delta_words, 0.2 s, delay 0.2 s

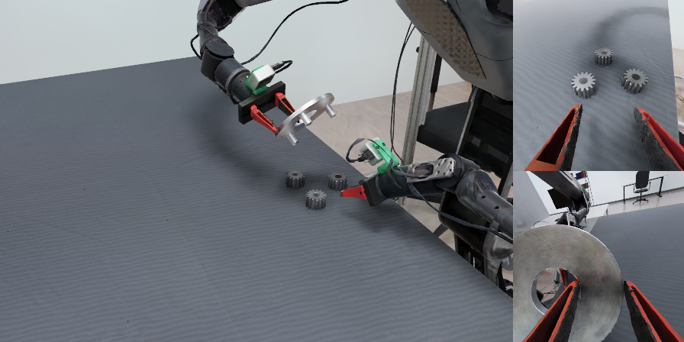R 55 507 1079, 60 29 -75, -80 21 -56, 44. L 199 635 1048, -64 48 60, 69 1 72, 60. Camera 685, 0 49 87, 100 0 0

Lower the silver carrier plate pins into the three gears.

R right 7 down 16 away 12 tipaway 15 cw 2 tipleft 14 close 19 L right 2 down 18 near 2 tipright 1 open 1
